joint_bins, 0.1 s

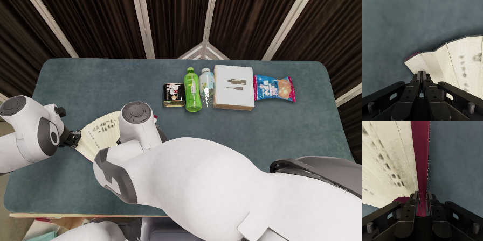R joints 51 16 1 -136 27 154 4, 306 175 75, -11 20 -97, -37 -92 -15, 15. L joints 32 9 -3 -156 3 162 -43, 341 435 30, -5 -2 -100, 40 -92 0, 1. Camera 147 -4 846, 37 1 -93, 6 -100 1

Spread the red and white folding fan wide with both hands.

130 124 128 121 131 134 140 0 128 128 128 128 128 128 128 0
